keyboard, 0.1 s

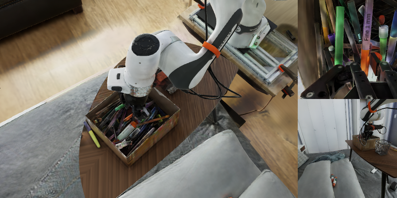R -48 1007 461, -14 98 -11, 69 2 -73, 25. Camera 1075, 1 89 46, 100 -1 0

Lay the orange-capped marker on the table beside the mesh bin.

> x25
